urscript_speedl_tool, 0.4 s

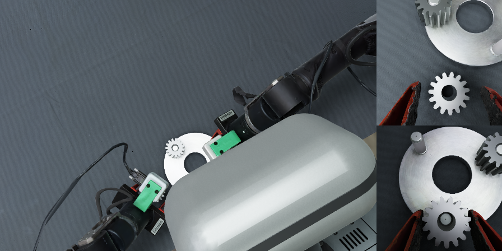R 70 992 102, -47 82 -32, -56 1 83, 42. L -71 993 11, 34 82 47, 81 0 -59, 59. Camera 1031, 0 99 16, 100 0 0

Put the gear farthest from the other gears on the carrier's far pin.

speedl(in_tool([-0.009, 0.003, 0.011, 0.00, 0.00, 0.00]), a=5) # right
rq_move(177) # right
speedl(in_tool([-0.008, -0.001, 0.011, 0.00, 0.00, 0.00]), a=5) # left
rq_move(89) # left
